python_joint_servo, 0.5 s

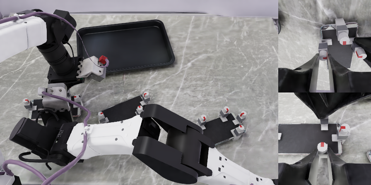R joints 76 146 111 -11 62 42, 274 222 43, 94 11 -33, 11 -99 0, 17. L joints -15 108 81 -59 9 76, 343 224 72, 1 -17 -98, -100 0 -1, 17. Camera -116 2 711, 57 0 -82, 0 -100 0
right.servo_j([1.323, 2.545, 1.929, -0.186, 1.079, 0.737])
right.gripper.move(0.017)
left.servo_j([-0.254, 1.887, 1.408, -1.038, 0.165, 1.318])
left.gripper.move(0.017)

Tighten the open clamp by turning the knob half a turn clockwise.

right.servo_j([1.323, 2.546, 1.920, -0.175, 1.079, 0.737])
right.gripper.move(0.036)
left.servo_j([-0.255, 1.886, 1.425, -1.076, 0.164, 1.292])
left.gripper.move(0.036)
